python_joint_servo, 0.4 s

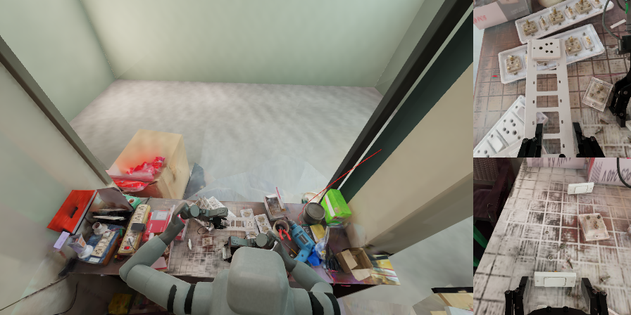R joints 18 25 -51 -111 -1 36 54, 255 113 23, -8 78 -62, 99 10 0, 70. L joints -36 61 41 -109 -19 28 -64, 395 136 94, 12 -64 -76, -99 -3 -13, 39. Camera -79 56 1170, 69 2 -73, 5 -100 2
right.servo_j([0.323, 0.444, -0.888, -1.935, -0.022, 0.630, 0.943])
right.gripper.move(0.070)
left.servo_j([-0.636, 1.068, 0.723, -1.910, -0.329, 0.489, -1.113])
left.gripper.move(0.039)

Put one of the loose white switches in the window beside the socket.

right.servo_j([0.317, 0.437, -0.894, -1.924, -0.029, 0.620, 0.937])
left.gripper.move(0.038)
